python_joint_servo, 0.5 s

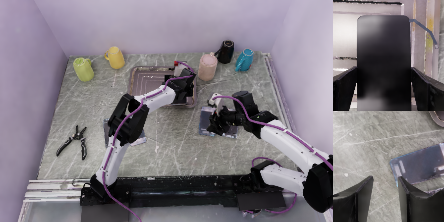R joints 22 61 37 -23 -30 -23, 226 -138 123, 37 68 -63, 85 -53 -7, 39. L joints -43 130 99 -17 -29 -27, 459 -27 60, 76 -5 -65, -6 -100 0, 78. Camera -187 61 965, 51 -2 -86, -7 -100 -2
right.servo_j([0.379, 1.062, 0.643, -0.407, -0.519, -0.396])
right.gripper.move(0.039)
left.servo_j([-0.746, 2.276, 1.727, -0.301, -0.505, -0.479])
left.gripper.move(0.078)

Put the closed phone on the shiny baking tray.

right.gripper.move(0.040)
left.servo_j([-0.710, 2.434, 1.996, -0.317, -0.441, -0.410])
left.gripper.move(0.036)
